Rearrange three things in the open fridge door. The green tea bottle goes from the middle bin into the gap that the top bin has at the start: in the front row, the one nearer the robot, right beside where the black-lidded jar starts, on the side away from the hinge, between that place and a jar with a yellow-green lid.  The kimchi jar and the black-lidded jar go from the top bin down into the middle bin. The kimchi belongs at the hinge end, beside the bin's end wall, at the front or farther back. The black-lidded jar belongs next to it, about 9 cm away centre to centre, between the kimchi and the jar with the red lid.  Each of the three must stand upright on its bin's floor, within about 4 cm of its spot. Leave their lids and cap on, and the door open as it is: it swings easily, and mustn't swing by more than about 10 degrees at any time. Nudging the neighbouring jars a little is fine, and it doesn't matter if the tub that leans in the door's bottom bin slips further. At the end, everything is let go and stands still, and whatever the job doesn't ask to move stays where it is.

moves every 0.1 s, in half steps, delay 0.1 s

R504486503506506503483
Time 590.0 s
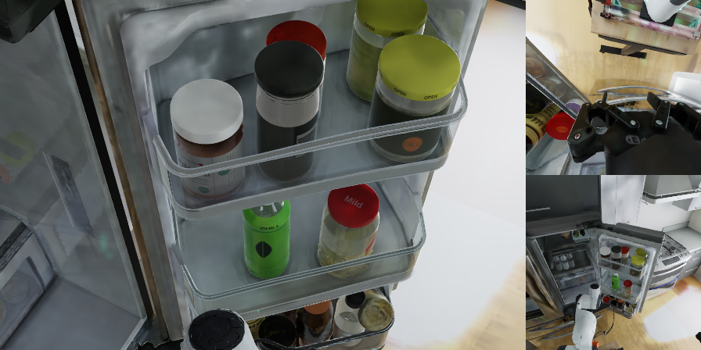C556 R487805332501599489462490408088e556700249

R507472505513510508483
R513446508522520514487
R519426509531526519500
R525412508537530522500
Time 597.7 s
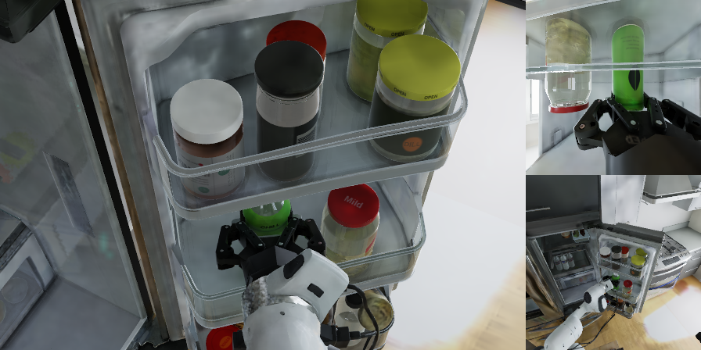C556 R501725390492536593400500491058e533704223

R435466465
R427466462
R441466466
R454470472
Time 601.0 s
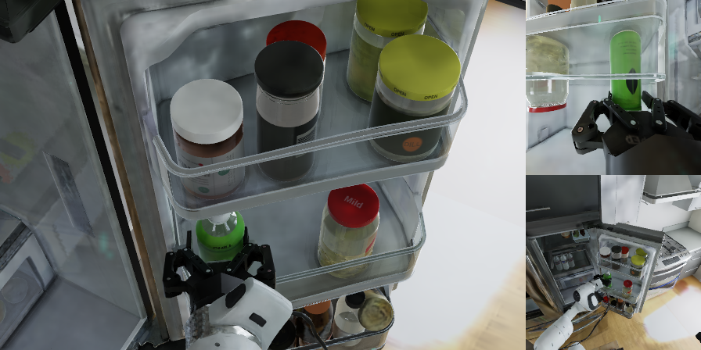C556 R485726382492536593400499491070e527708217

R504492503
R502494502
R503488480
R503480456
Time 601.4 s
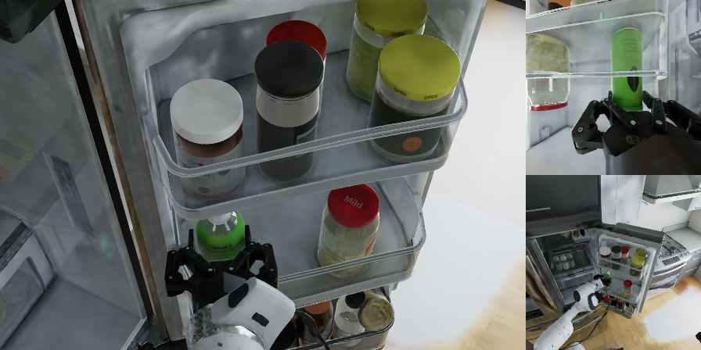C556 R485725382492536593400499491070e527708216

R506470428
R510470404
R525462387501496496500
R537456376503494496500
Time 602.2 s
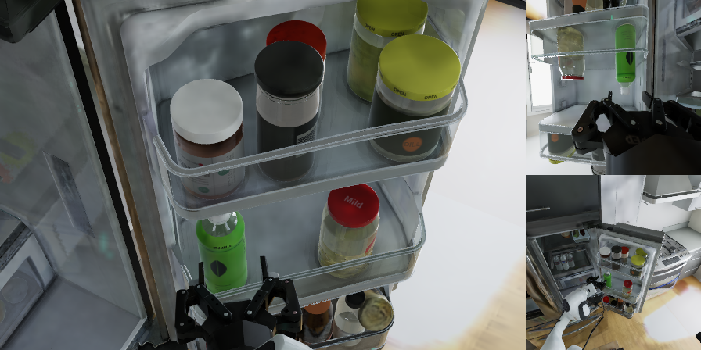C556 R492706360488529595401499488070e543719198

R543372499503488496500
R536362518501488496500
R530356529501488496500
R524354537499488496500
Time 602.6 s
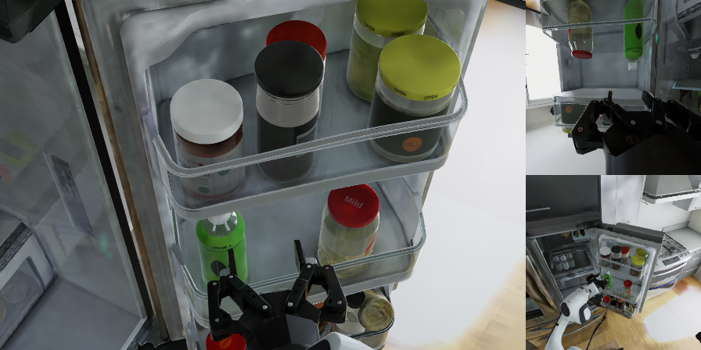C556 R501686356484524596401498484070e552720198

R521354544499488496500
R518354548499488496500
R513360557499488496500
R510366564499490496500
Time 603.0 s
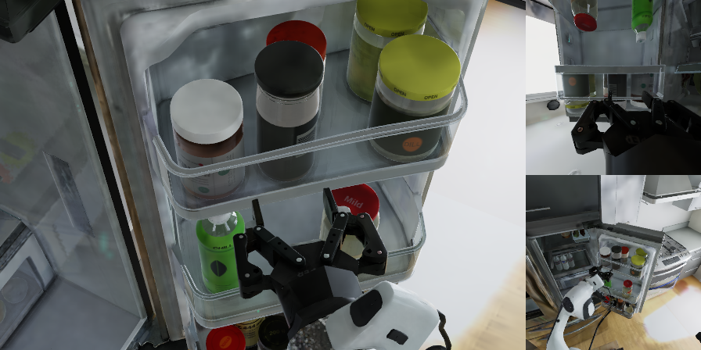C556 R508663359480521596402498480070e556715206

R501390565497492495500
R495410564495494495500
R487446551495496495500
R484472538495496495500
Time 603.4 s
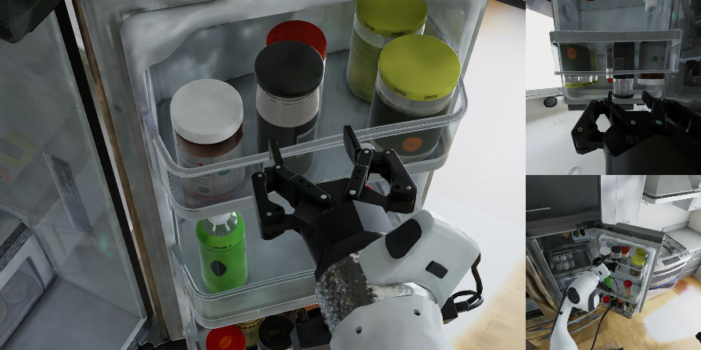C556 R511647365478520595403498478070e557709216

R484490526495496493500
R485500516495496495500
R488504510495496495500
R488506508495496495500
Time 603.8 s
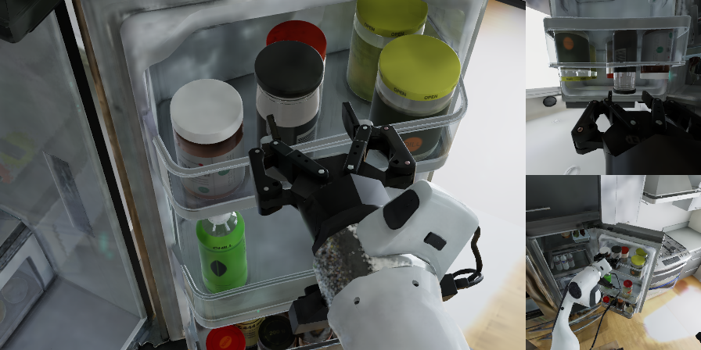C556 R510644367478520595403498478070e555706221

R490504509495496495500
R492502509
R497500508
hold
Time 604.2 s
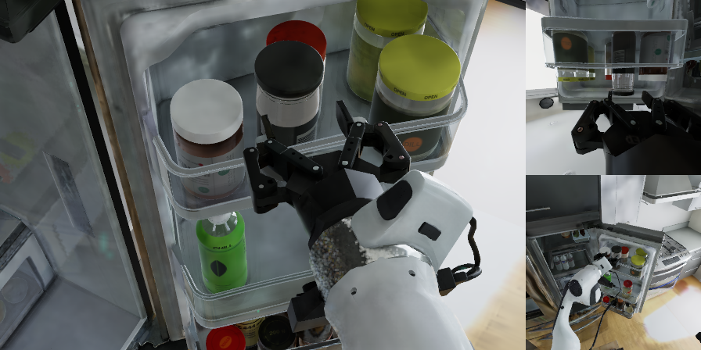C556 R509645369477523594403500476070e555706222

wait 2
R503502496
R503502496
R503502496
R501502496
R501502496
R501502496
R501502496
R500502498
R500504498
hold
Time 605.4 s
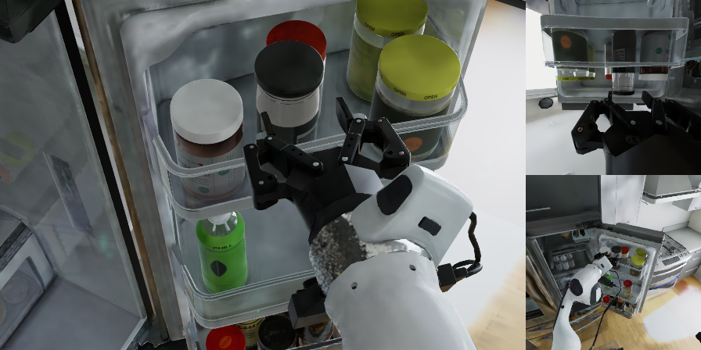C556 R509644369477523594403500476070e555706223

R500504500
R500504500
hold
R495512519500500500508
R491518539500500500508
R492514537502500500505
R490508549
R489504553
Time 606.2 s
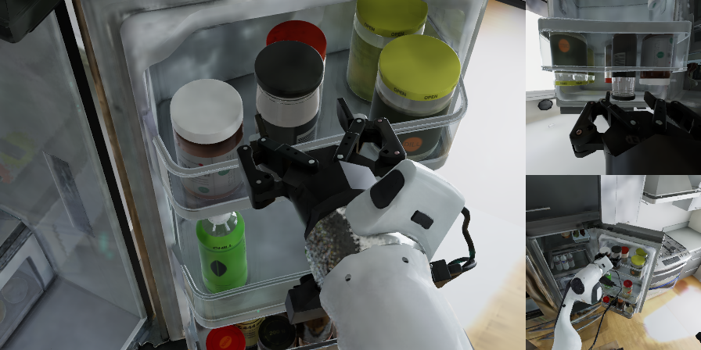C556 R508647371477524594403500476078e555705224

R489502553
R490498549
R491494543
R492490535
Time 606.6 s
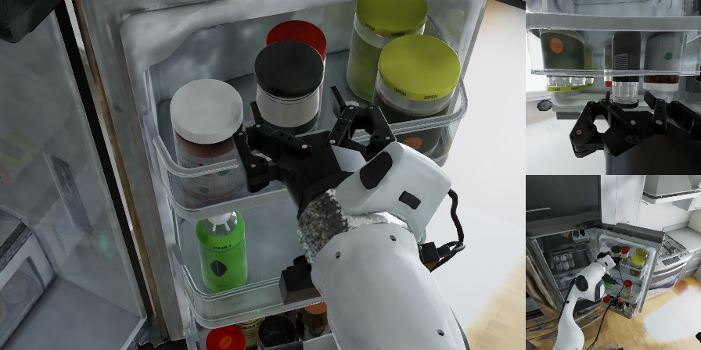C556 R507650377477525594403500476078e554704227

R493488531
R493486531
R491484531
R491484531
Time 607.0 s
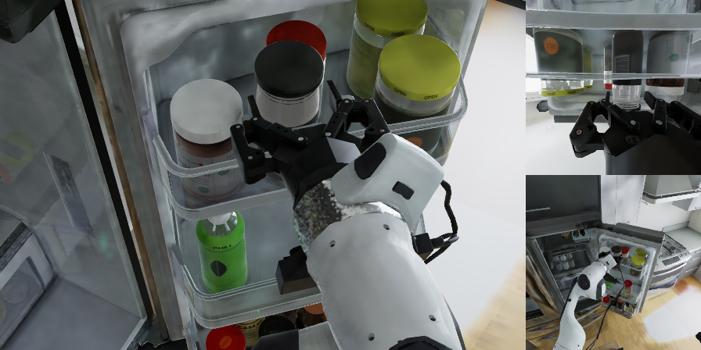C556 R506651380477525594403500476078e553703229

R493482527
R494480521
R495480517
R495480515
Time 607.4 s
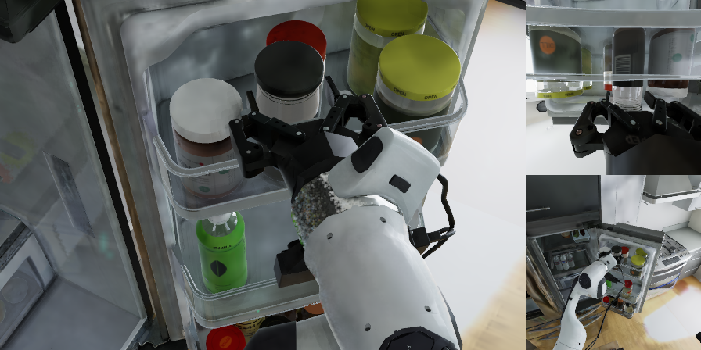C556 R506652382477525594403500476078e553702230

R495480515
R495480515
R494482513
R496488512
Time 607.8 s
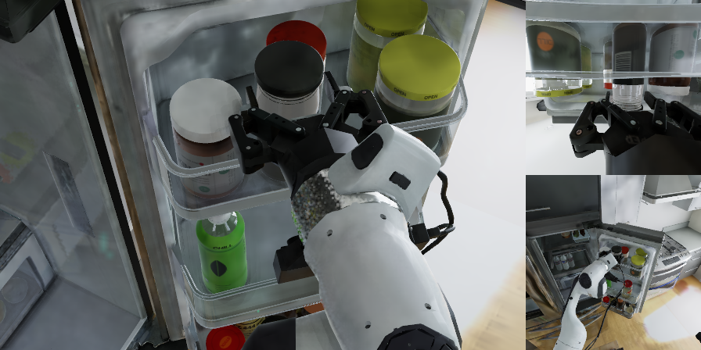C556 R506650383477523594403500476078e552702231

R497492506
hold
hold
R501502496
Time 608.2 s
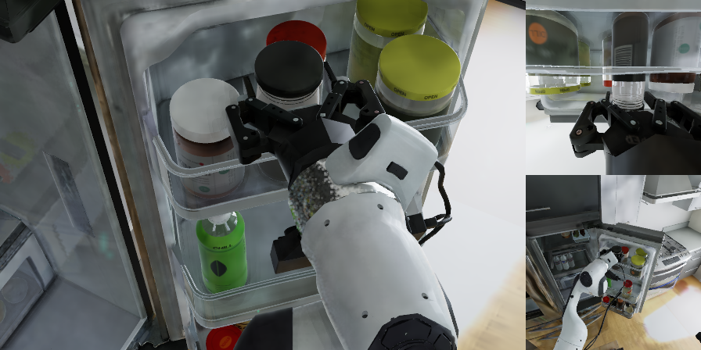C556 R505649384477522595403500476078e552702232

R501502496
R501504496
R501504496
R501504496
R501504496
R501504496
R501504496
R501504496
R501504496
R500504498
R500504498
R500506498
R500506498
R500504498
hold
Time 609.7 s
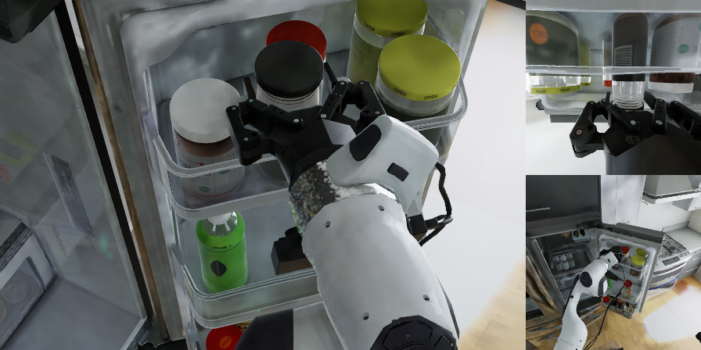C556 R505649384477522595403500476078e552702232

hold
hold
hold
R500500500500500500460
R500500500500500500460
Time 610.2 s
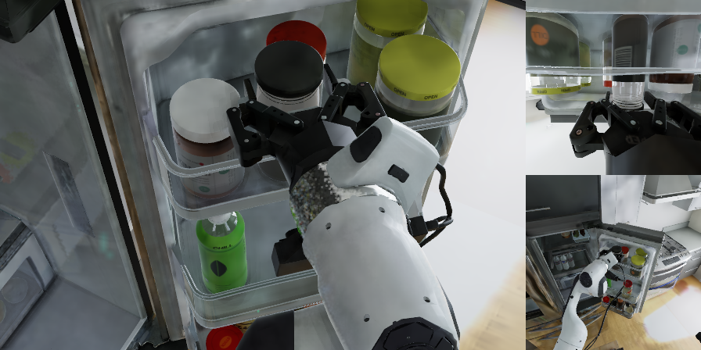C556 R505649384477522595403500476074e552702232

R500500500500500500460
R500500500500500500460
R500500500500500500460
R500500500500500500460
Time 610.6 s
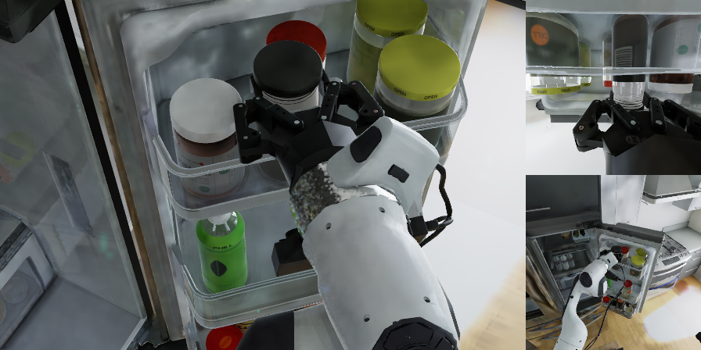C556 R505649384477522595403500476063e552702232

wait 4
R500476500
R500452498
R500416498
R498382498
R497350504
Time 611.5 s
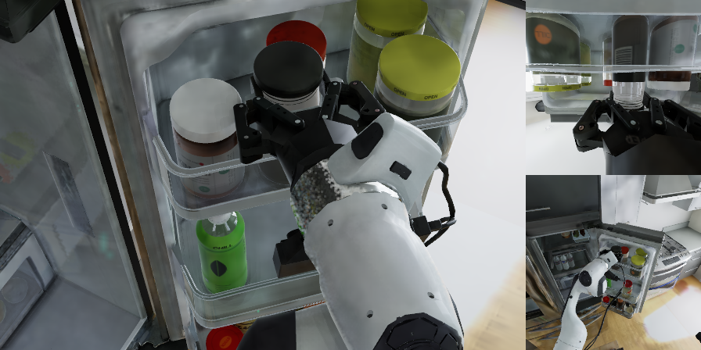C556 R506647382476525594403500476063e552702233

R498334512
R498330512506502503490
R501330508506502503490
R509362473506502501490
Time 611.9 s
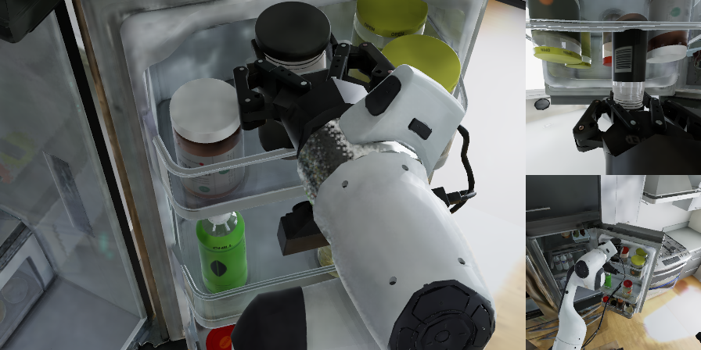C556 R506630380476526594403500475063e549700240

R516392438508502501490
R526426405508502501490
R534450384506502501490
R539484373506504501490
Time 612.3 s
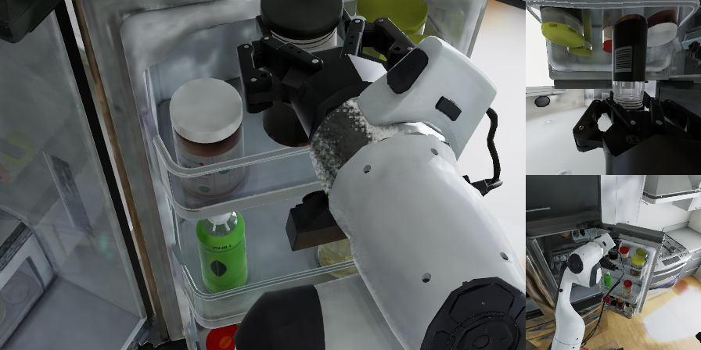C556 R508618370475525593403499474063e548700242

R542512371506504501490
R536568409504506499490
R528614444504508501490
R517644481504508501490
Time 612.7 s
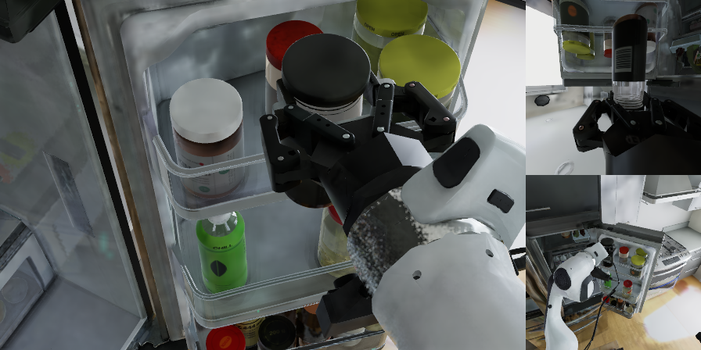C556 R512621355473525593404500472063e554703230

R512658504506510503490
R508662513508510503490
R508658513510510504490
R511652510512508504490
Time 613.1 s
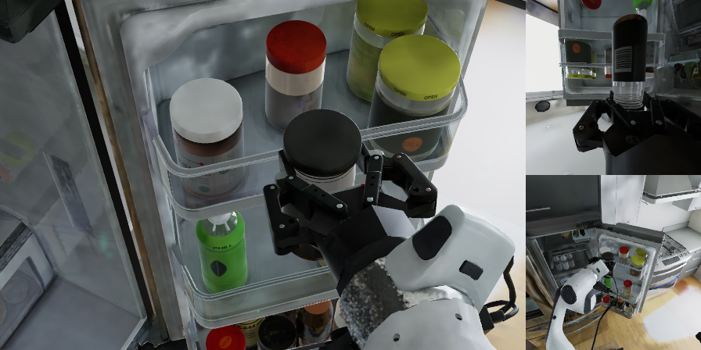C556 R512648357474528592404500473063e561711215

R513646506512508504490
R516640503512508504490
R518636503512508504490
R518630503512508504490
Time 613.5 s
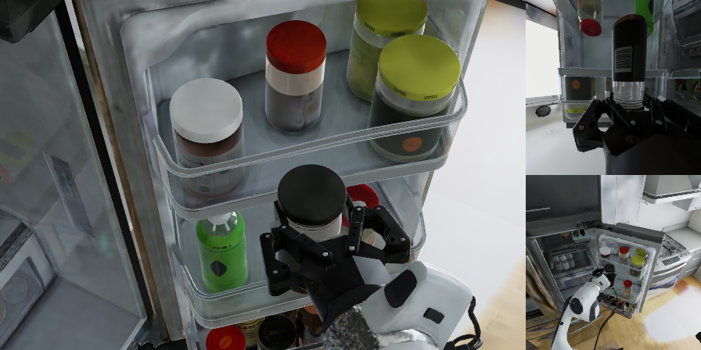C556 R512671359474528593404500473063e563716207

R515624505512506504490
R516594503512506504490
R514566500512506504490
R514520498512506504490
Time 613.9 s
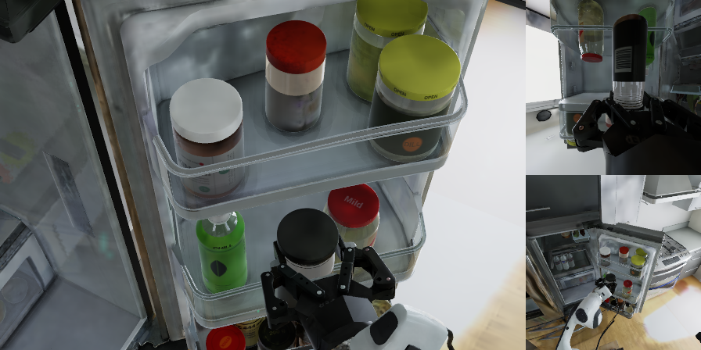C556 R512695361474528592404500473063e564721201

R515486496514506502490
R515464496514506502490
R515454496512506504490
R514454498512506504490
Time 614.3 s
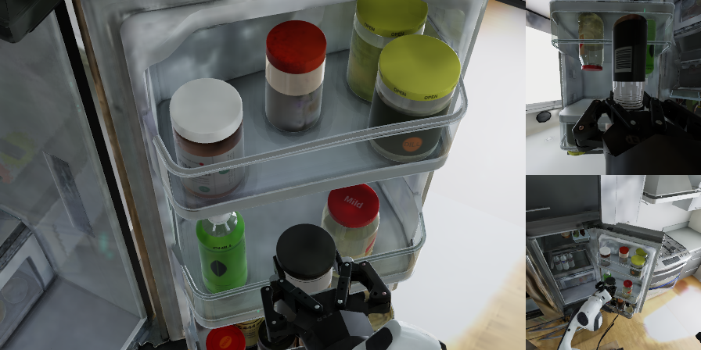C556 R512701361474528593404500473063e563723199

R514454498512506504490
R514460500510506502490
R510470502506504501490
R505480505
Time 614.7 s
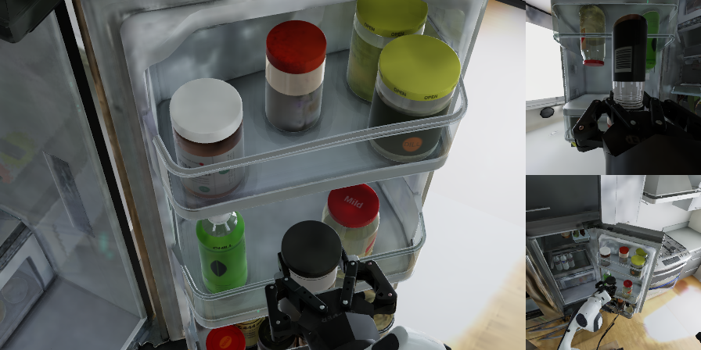C556 R514696360476523594403500475063e563723199

R499488504
R497496506
R495502505
R495504505
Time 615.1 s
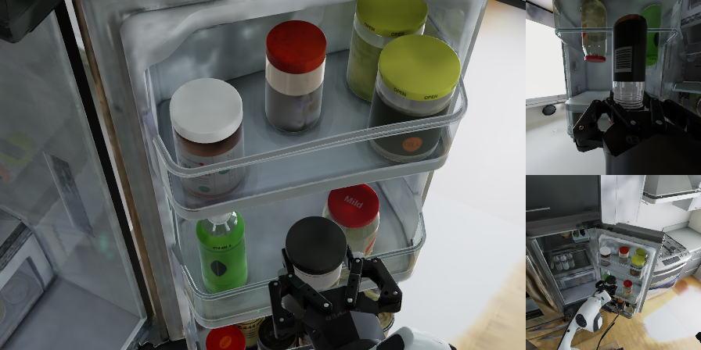C556 R514695360476522595403500476063e563723199

R495504505
R495502503
hold
hold
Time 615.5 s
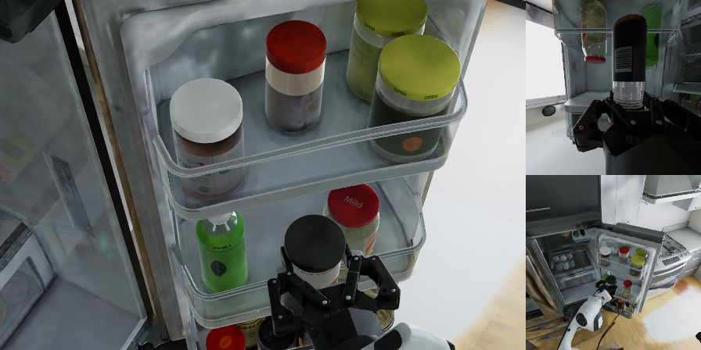C556 R514695361476523595403500476063e562722199

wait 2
R492500521
R488500545
R480500572
R476500595
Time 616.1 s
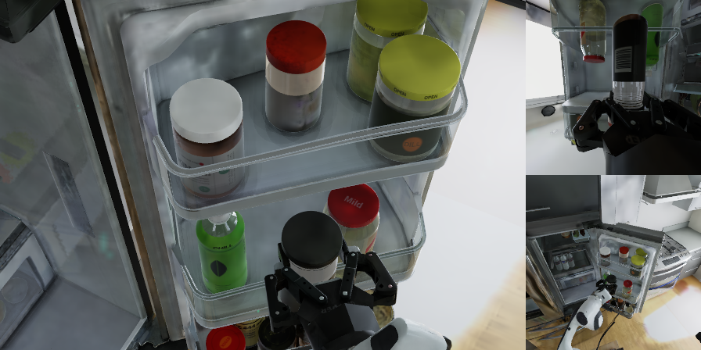C556 R513695363476522594403500476063e561720201

R483498580
R484498584
R487494587
R490492584
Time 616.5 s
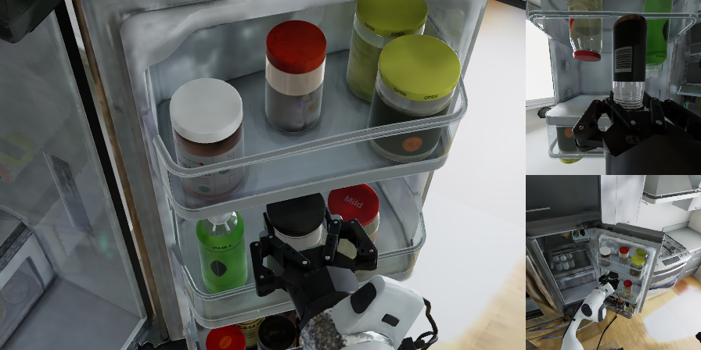C556 R508696374475523594403500475063e558712211

R492494584
R497512566
R502530551
R507550530
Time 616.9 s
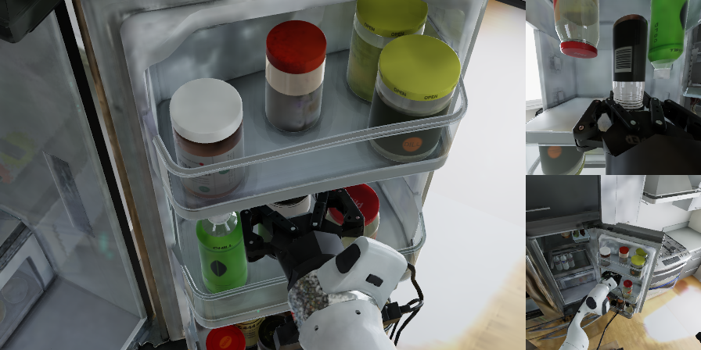C556 R505697384476523594403500475063e554707220

R511562510
R513574496
R512582486
R513564484
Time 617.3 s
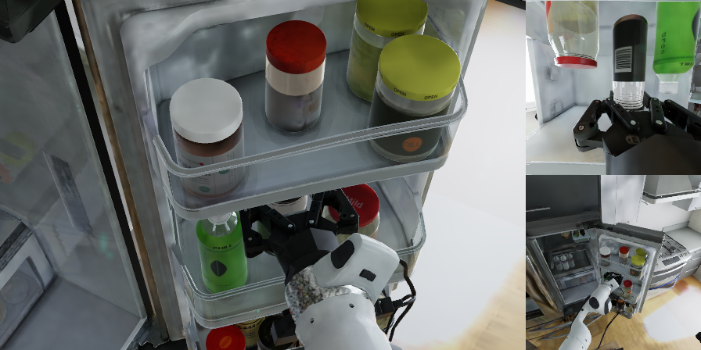C556 R505705388476523594403500475063e552705224

R513558482
R513550484
R513548484
R512544486
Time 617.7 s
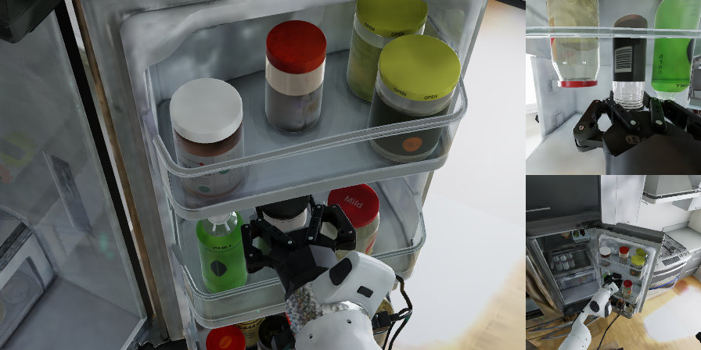C556 R505713387476523594403500475063e550704223

R512540486
R512532486
R512528488
R512526488
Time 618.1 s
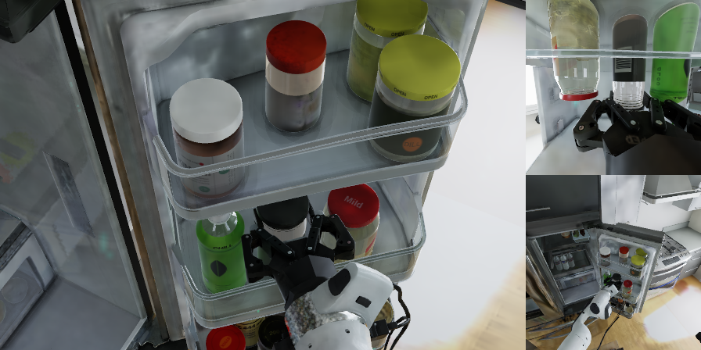C556 R505718387475523594403500475063e549704223

R512526488
R512526488
R512520488
R512514488
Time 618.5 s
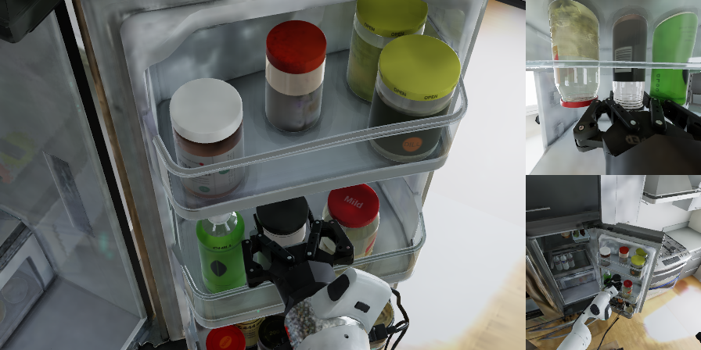C556 R505721387475523594403500475063e548704224

R512508488
R512506488
R512504488
R510504489
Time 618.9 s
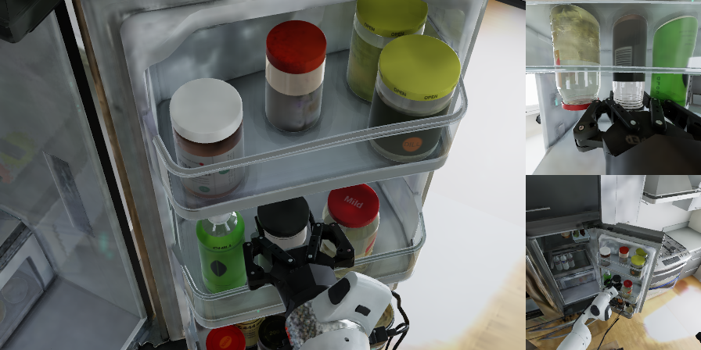C556 R506722387476523594403500475063e547704224

R506504491
R503504492
R501504494
R500504498
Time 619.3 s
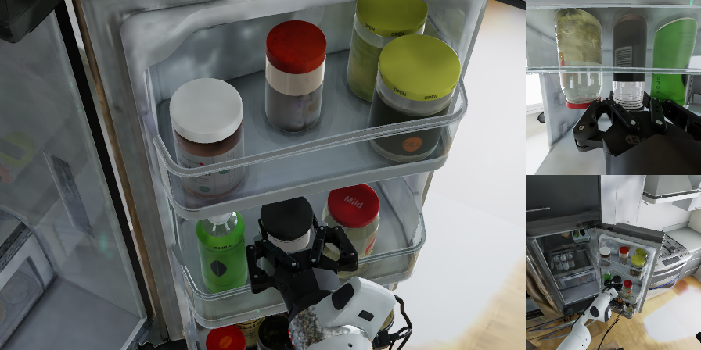C556 R507722386476522595403500476063e547704222

R500504500
R500504502
R500504502
R500504502496502499514
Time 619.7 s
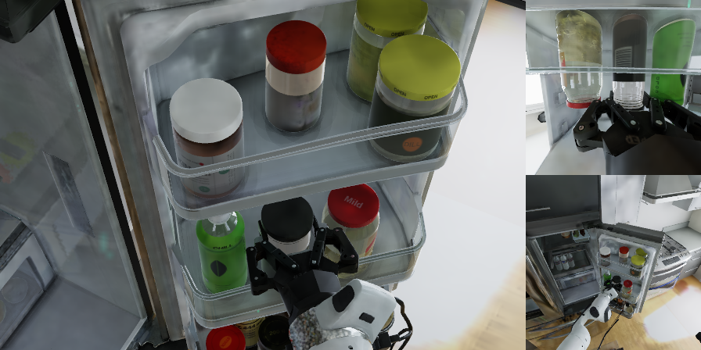C556 R507722385476522595403500476063e547705222

R500504502496502499512
R500504502496502499512
R501506504496500499505
R501506506
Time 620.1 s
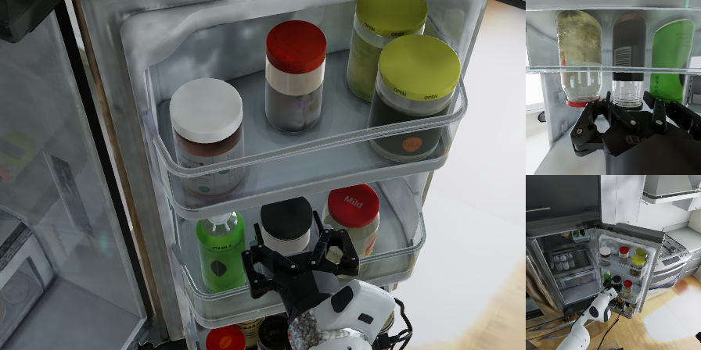C556 R507722385476522595403500476075e547705221

R501506506
R499502506
R499502506
R497500506
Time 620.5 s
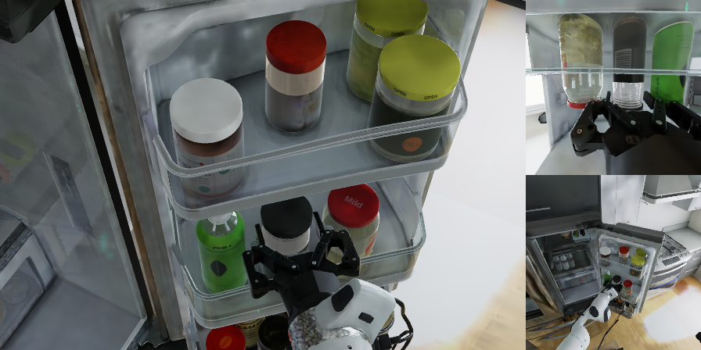C556 R507722385477523594403500476075e547705221

R495500503
R495502503
R501496484
R508492463
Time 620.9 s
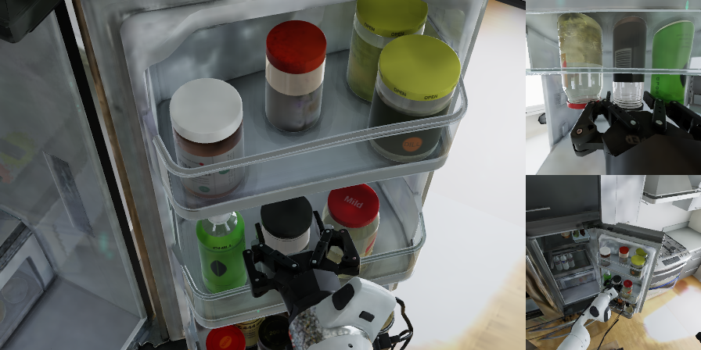C556 R507722385476524594403499476075e548705221

R514486440
R518482416
R503486397498504498500
R487494386496508497500
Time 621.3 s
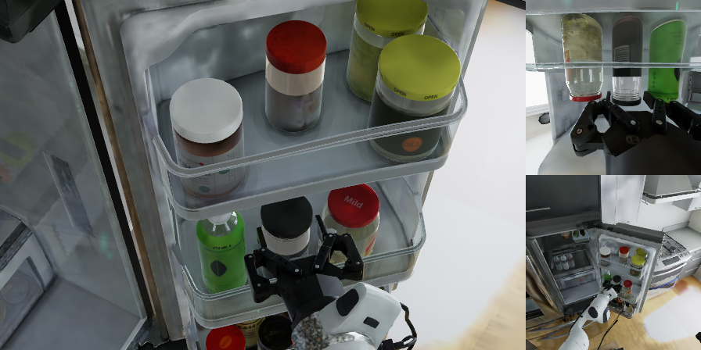C556 R508719379477524594403499476075e550709214

R455502395490514496500
R432510410488520496500
R423514440487524496500
R420514470487526496500
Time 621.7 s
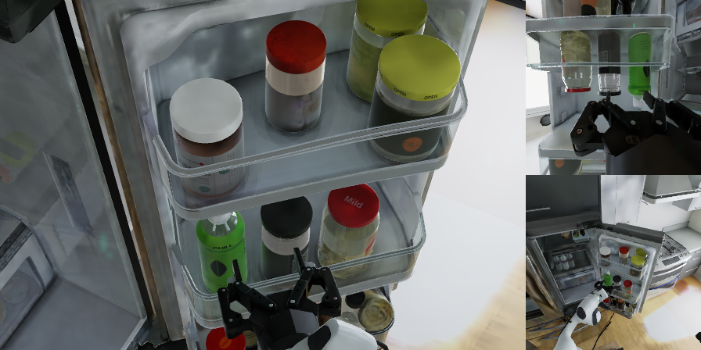C556 R497718365481530593402499480075e546716203

R434508495488524496500
R447502513490522496500
R473500518494516499500
R491502519496510499500
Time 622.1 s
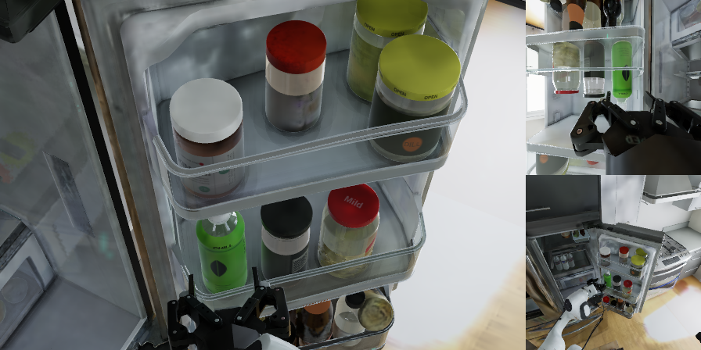C556 R486719363489536593401500488075e537718200

R503504517498508500500
R508506513500506500500
R508504512500506500500
R509504510500506500500
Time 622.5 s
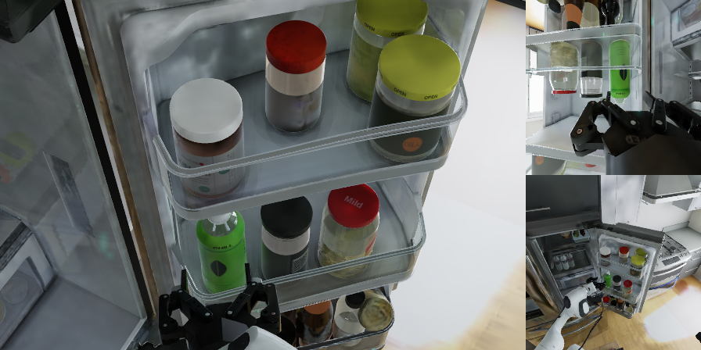C556 R485719364490537592401500489075e535717201

R507502507
R503502505
hold
hold
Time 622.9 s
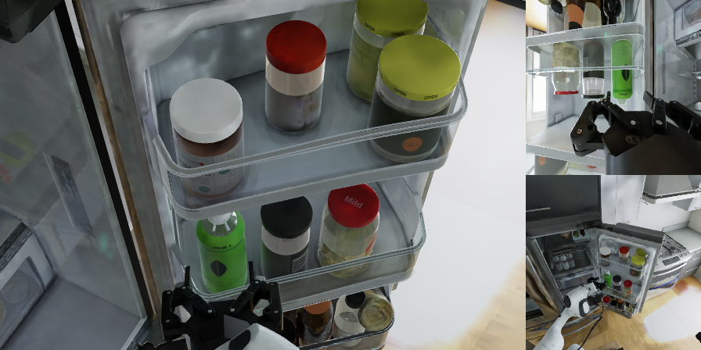C556 R486719365492537593400500491075e533717201

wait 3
R501506516
R501510533
R499516553
R495518564
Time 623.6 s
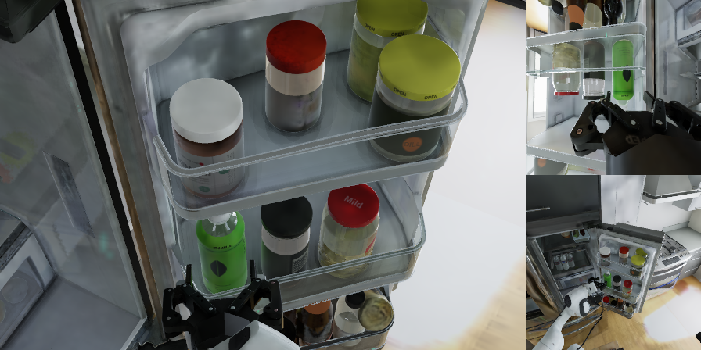C556 R487720368493537592400500492075e532716203

R493514556
R491512551
R491508543
R489506539
